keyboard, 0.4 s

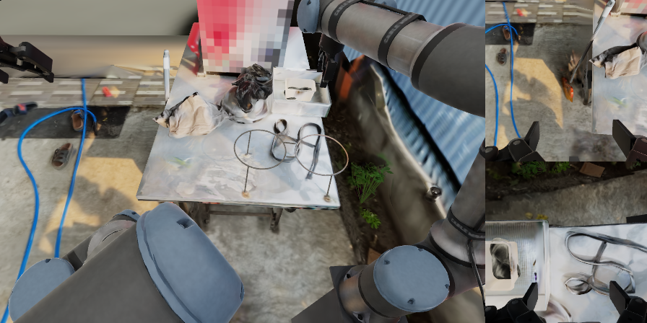R 286 527 772, 0 100 0, -7 0 -100, 88. L -434 336 469, -3 89 46, 100 0 6, 87. Camera 753, 2 79 61, 100 -3 0

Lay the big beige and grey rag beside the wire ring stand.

-
